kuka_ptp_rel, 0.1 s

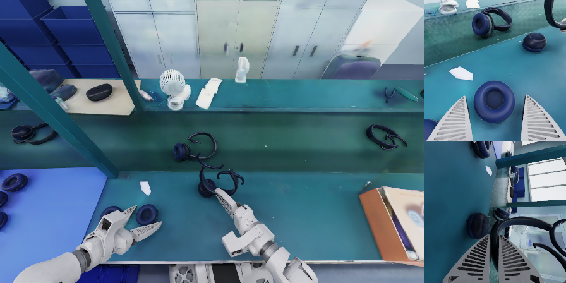R joints -85 -44 -51 -119 -55 -34 6, 294 -32 88, 88 36 -31, 31 6 95, 15. L joints 88 40 -1 -107 -6 48 -49, 286 258 32, 50 -44 -75, -66 -75 1, 114. Base. Camera 80 44 744, 57 -13 -81, -22 -98 0

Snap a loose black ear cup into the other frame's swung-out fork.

R: GRIP(0.0)
L: PTP_REL {A1 -0.09, A2 0.00, A3 0.00, A4 0.02, A5 0.08, A6 -0.01, A7 0.00}
L: GRIP(116.3)
